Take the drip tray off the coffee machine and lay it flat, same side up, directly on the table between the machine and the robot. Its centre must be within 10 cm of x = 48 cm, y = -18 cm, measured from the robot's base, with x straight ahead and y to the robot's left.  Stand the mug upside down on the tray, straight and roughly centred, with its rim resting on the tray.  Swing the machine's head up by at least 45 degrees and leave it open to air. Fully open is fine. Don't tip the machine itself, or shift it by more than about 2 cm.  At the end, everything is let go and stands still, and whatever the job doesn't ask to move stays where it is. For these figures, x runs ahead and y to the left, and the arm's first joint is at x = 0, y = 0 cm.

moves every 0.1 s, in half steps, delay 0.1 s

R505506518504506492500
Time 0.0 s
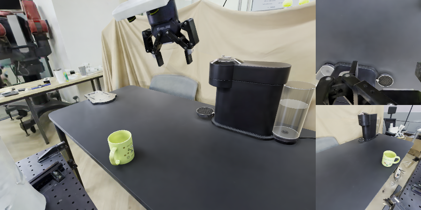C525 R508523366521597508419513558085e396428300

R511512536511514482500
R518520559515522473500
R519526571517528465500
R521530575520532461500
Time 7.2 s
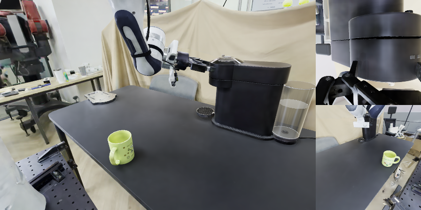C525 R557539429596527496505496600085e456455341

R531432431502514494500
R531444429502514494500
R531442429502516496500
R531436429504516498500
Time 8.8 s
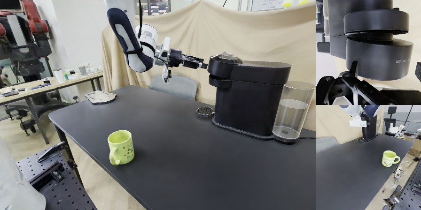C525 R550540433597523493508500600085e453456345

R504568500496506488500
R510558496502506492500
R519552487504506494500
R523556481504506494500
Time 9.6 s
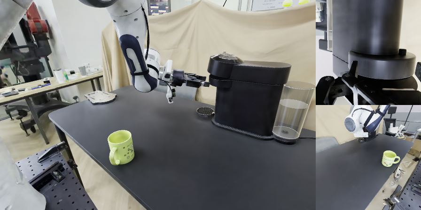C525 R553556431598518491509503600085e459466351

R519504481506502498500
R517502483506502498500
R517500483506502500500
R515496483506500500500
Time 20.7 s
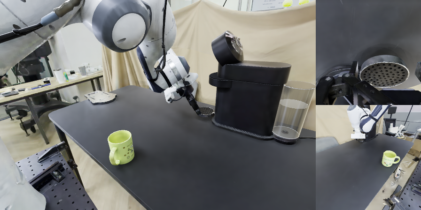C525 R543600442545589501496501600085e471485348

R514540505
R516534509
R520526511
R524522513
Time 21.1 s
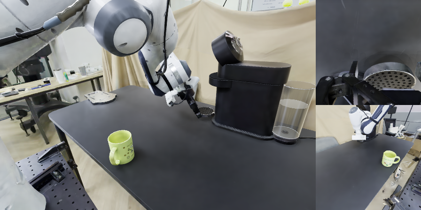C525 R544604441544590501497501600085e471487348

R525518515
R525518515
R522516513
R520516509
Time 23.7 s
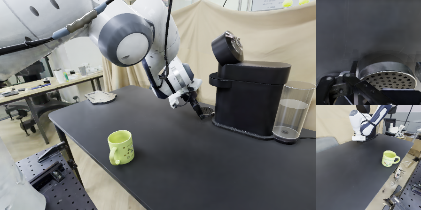C525 R548607443545589502496500600083e472492350

R498498496
R498498496
R498498496
R498498496
R502490500
R506482504
R506472504
R506464506
R506454506
R506442506
R502426510
R497408514
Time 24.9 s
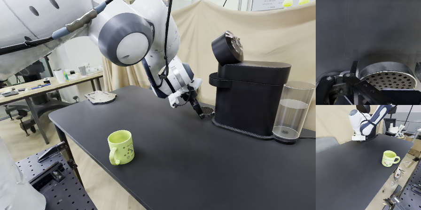C525 R548606444545589501496501600083e471490350

R498416512
R490448506
R486484499
R486506497500500506490
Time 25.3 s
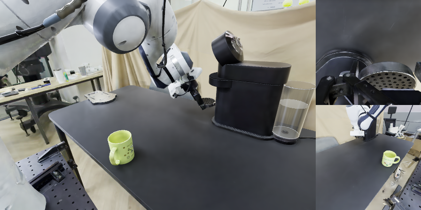C525 R549594445547588501496501600083e470485350

R490510500
R496504502
R502498506
R504496506
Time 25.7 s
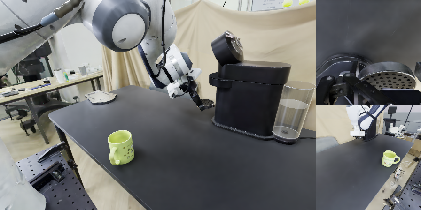C525 R547595444545589500496501600083e470485349

R504496506
R504496506
R504496506
R504498506
R506498504
R504500504
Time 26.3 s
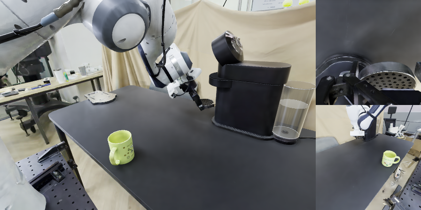C525 R547595445545589501496501600083e470485349

R504500504
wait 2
R500504502
R500504502
R470500497
R440496492
R434494489
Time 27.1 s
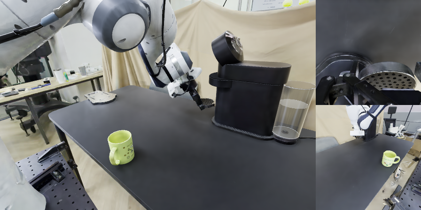C525 R546595445545589501495501600083e470484349

R425490465502506500490
R424484443502510500490
R421482421502514500490
R436486397502516500490
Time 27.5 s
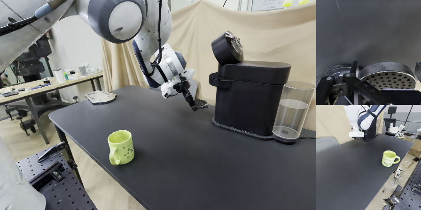C525 R537595444543590501497501600083e468479348

R451488380500520500490
R463490370502522500490
R470490395502518500490
R470492397502520500490
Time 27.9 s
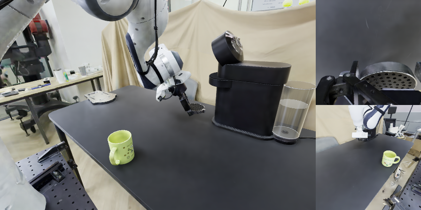C525 R532595430541591497506501600083e466470343

R466492397502520500490
R464494391502522500490
R468492409502518500490
R468490405504520500490
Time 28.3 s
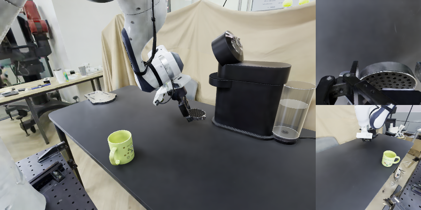C525 R530596419540591494513501599083e465465339

R466490401504522500490
R464492391504524502490
R468492409504518502490
R466490407504520502490
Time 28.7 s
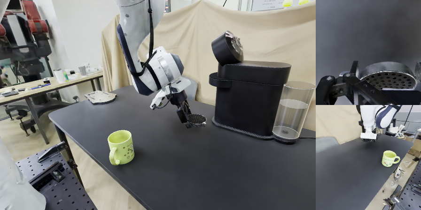C525 R527597407538592491522501598083e463460335

R466490403504520502490
R462492394504524502490
R465490411502520502490
R464492409504520502490
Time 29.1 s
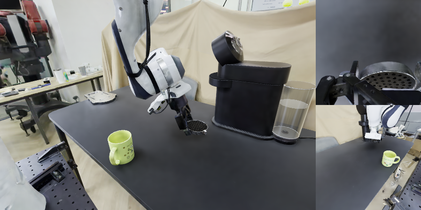C525 R525598393535593487531501595083e461456330

R464496407504520502490
R462500400504522502490
R467496423504518500490
R468510439504514500490
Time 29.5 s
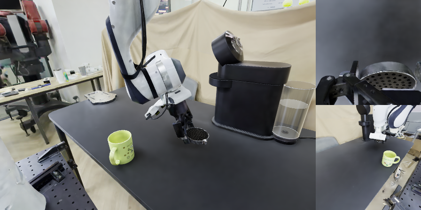C525 R523599383533593485538502592083e460453327

R470518453502510498490
R472526461502506498490
R477522471
R481524479
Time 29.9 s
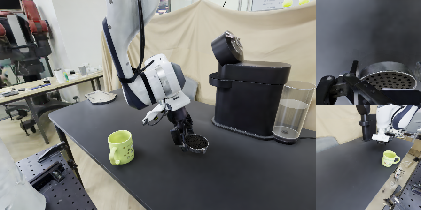C525 R521602376531594483542502591083e459452326

R482526487
R484528491
R484528493
R484526495
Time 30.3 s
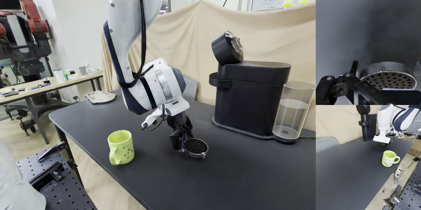C525 R520605374531594483543502590083e461454326

R488526498
R488524498
R490522500
R494516502
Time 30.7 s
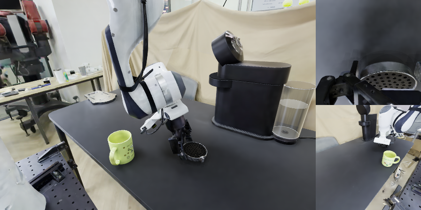C525 R518608373531594483543503590083e462455326

R496512504
R498508504
R498506506504502496490
R498506506504502496490
R498506506
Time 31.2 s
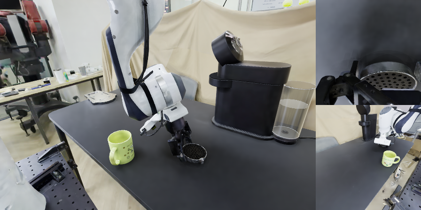C525 R518609372531594483543502590083e462455327

R496506504
R496504502
hold
hold
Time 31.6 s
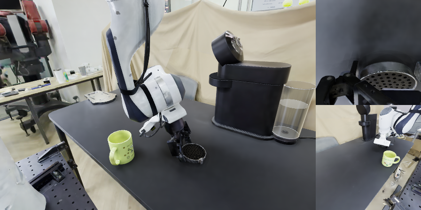C525 R518610373532593484543500590083e462456327

hold
hold
R500498500500500500514
hold
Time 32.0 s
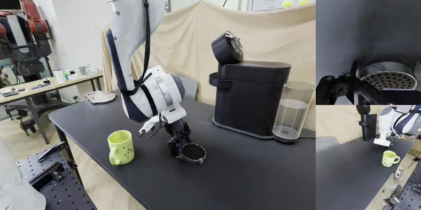C525 R518610373532593484544500590083e462456327

hold
hold
hold
hold
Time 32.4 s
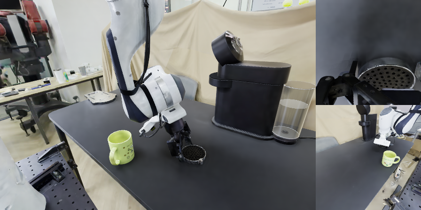C525 R518610373532593484544500590085e462456327

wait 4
R484486507
R465472515
R453438520
R441406522
R433372517
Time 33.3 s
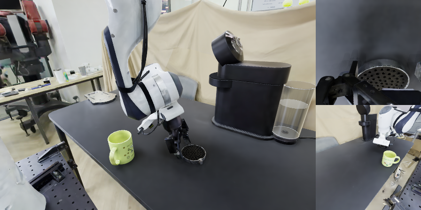C525 R515606377532594486544498590085e458452327

R432348509
R420344499490500496500
R408346490484504491500
R397386478475510483500
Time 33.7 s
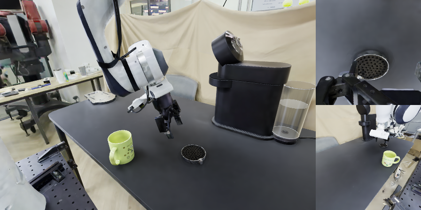C525 R508588384532594488545496589085e446442327

R389422472467516477500
R407456470471516479500
R407478474471522477500
R411488476469526473500
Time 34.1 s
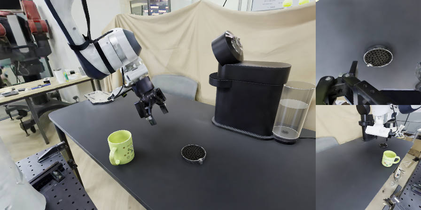C525 R494576385541588476549500587085e429434329

R431494477475522479500
R423496485473524477500
R418500487471526475500
R434502489477522481500
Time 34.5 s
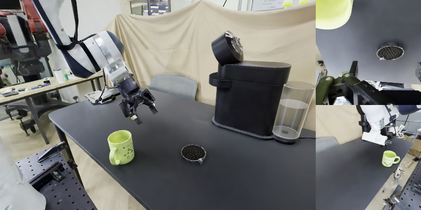C525 R483574383549578462558503581085e426434333

R424504501475524481500
R420504501473526479500
R436504499477524483500
R424506505475524481500
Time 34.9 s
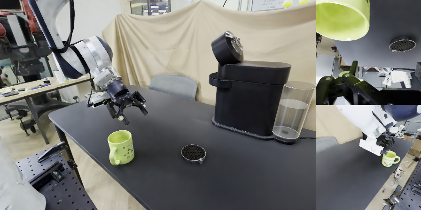C525 R473574383554567450566502575085e427437341

R416504505471528479500
R430504501475524485500e509550580
R420506505473526483500e464552601
R416504503469528479500
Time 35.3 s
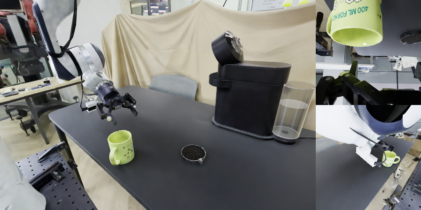C525 R463574384556556439573501568085e427443351

R434498501473524481500
R438520506477518483500e396556596
R450540504481516485500
R460554500480514487500
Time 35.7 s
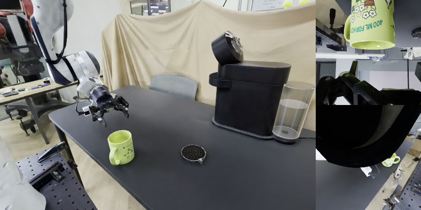C525 R453576385554544429580499561085e415449364

R474552499484512491500
R484552497488510496500
R490548498492510500500
R492544496494508502500e469540535
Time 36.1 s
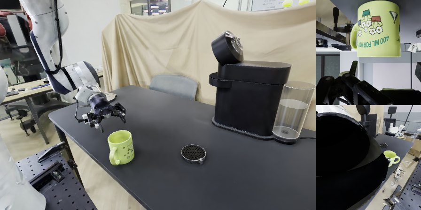C525 R450582385555539426581498559085e406455371

R492540496496508502500e463536529
R490534496494506504500
R488530496494504506500
R488530496492504508500
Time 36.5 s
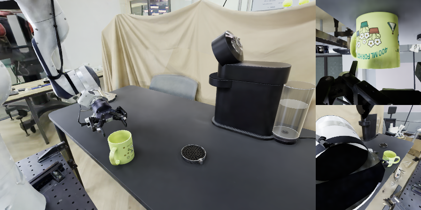C525 R450587386555538425582496558085e402459375

R490530494492504508500e463530521
R492528494492504508500e455530518
R492522494492504508500
R488516494492502508500
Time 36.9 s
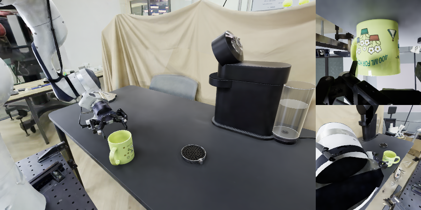C525 R451589386554539425582496557085e399461376

R490512494492502508500
R492510492492504508500
R494510490492504508500
R492510490492504508500
